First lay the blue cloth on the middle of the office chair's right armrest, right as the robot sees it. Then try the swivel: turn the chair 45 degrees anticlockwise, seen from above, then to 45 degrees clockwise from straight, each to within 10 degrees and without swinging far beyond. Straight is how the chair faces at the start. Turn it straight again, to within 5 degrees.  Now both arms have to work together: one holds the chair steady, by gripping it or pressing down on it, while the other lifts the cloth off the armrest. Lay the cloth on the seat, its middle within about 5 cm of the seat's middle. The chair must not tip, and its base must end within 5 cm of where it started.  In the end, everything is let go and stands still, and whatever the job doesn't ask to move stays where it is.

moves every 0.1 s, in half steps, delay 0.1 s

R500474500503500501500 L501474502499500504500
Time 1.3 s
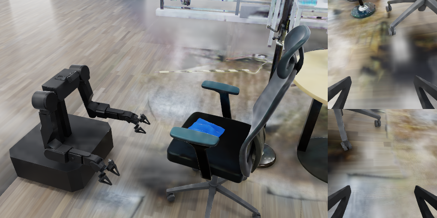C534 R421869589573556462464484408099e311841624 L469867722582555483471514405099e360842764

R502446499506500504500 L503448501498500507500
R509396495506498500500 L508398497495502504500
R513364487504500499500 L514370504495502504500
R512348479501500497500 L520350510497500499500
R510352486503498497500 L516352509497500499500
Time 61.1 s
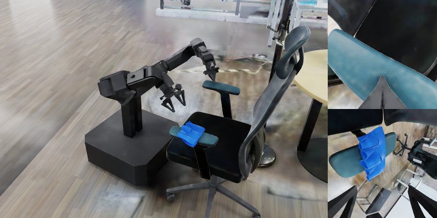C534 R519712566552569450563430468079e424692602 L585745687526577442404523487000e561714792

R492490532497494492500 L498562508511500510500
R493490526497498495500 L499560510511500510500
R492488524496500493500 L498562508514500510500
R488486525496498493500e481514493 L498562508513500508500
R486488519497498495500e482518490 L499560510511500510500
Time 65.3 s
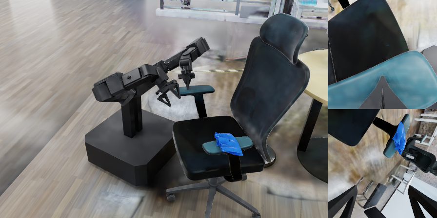C534 R514709575555562445558424473079e417697599 L538745668508577437404523517000e564704770

L453546483514514503500
L456546483514514503500
L462546489513510506500
L470546494513508506500
L472546497513508506500
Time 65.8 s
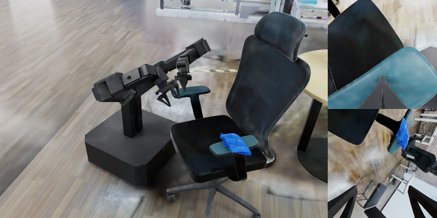C534 R514709575555562445558424473079e416697599 L532745663505578437405524522000e564702762

L473544496512510504500
L475544498514510503500
L475544498514508503500
L475544498512508504500
L479544501512506504500e513516472
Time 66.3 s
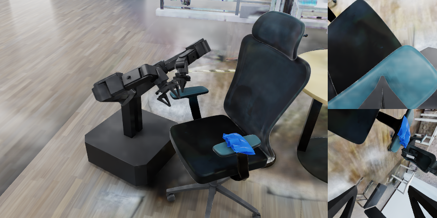C534 R514709575555562445558424473079e416697599 L529745660503578437406524524000e564702759

L484544508512506504500
L485544510512506504500
L488544510514506503500
L488544510514506503500
L488544510512506504500
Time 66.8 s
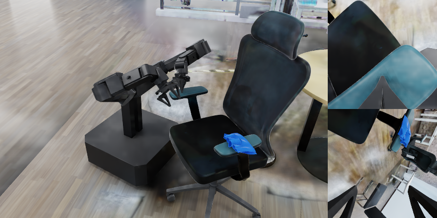C534 R514709575555562445558424473079e416697599 L529745659502578437406523525000e565702758

L488544510512504504500
L488544510512504504500
L493544519512504504500
L501544528512502504500
L518546543512496504500
L531546559514494503500
L549548571514490503500
L558548572514486503500
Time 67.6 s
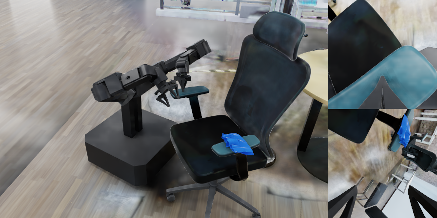C534 R513709574555562444558424472079e415697599 L533745664503578437405523523000e566705763

L550550561514488503500
L552550557514488503500e513544552
L556552556514488503500e513548552
L562552557513486508500
L570554555513484508500
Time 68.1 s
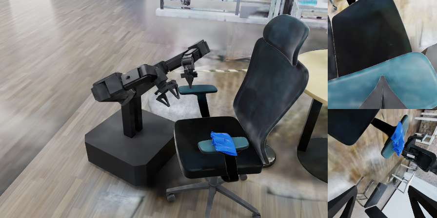C534 R513709575555562444558424472079e415697599 L545745673510577437404525514000e566711776

L571554549513484508500
L573556548514482510500
L579556543516482509500
L584558540516480509500
L585560537514480510500
